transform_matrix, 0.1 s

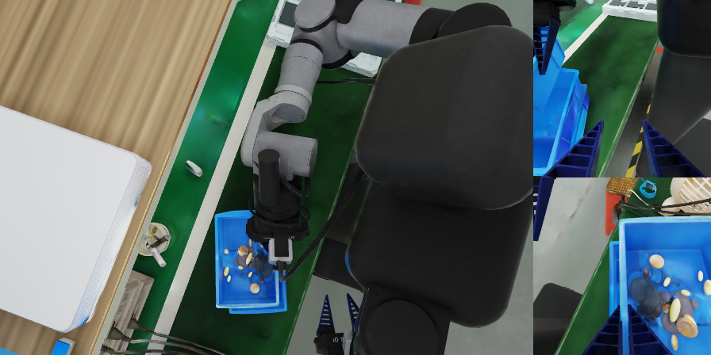R 170 177 197, -25 66 -70, 93 37 1, 7. L 16 214 201, 36 -79 -49, -92 -39 -5, 44. Camera 204 133 1077, 5 -13 -99, -94 -34 0
right matrix: -0.267 0.929 -0.255 0.170 0.651 0.369 0.663 0.177 0.710 0.011 -0.704 0.197; gripper: 0.007
left matrix: 0.147 -0.920 0.364 0.016 -0.469 -0.389 -0.793 0.214 0.871 -0.054 -0.488 0.201; gripper: 0.044

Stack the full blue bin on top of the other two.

right matrix: -0.271 0.929 -0.251 0.169 0.648 0.369 0.666 0.190 0.712 0.018 -0.702 0.196; gripper: 0.000
left matrix: 0.148 -0.920 0.364 0.016 -0.469 -0.389 -0.793 0.215 0.871 -0.053 -0.489 0.201
